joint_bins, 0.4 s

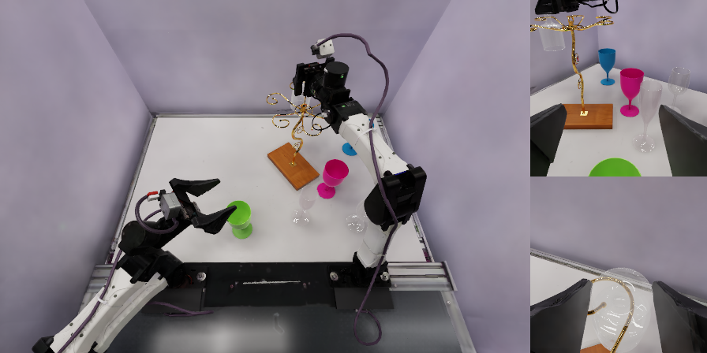R joints 18 109 106 -3 1 0, 564 -124 363, 95 30 -9, 30 -95 0, 56. L joints -34 16 19 18 21 -10, 156 118 318, 52 -79 33, -84 -55 3, 85. Camera -110 10 853, 51 0 -86, 0 -100 0

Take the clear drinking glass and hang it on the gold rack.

132 127 130 134 127 127 123 128 128 128 128 128 128 254
